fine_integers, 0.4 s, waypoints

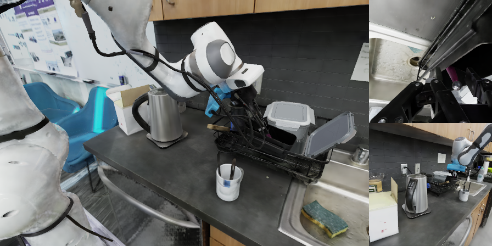R 506 -304 186, 22 -48 -85, 93 36 4, 38. Camera -56 -413 500, 71 52 -47, 56 -82 -6
50618,-30370,18568,15022,21660,-3798,3813

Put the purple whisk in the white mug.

50893,-30427,18351,14959,21661,-3764,3835
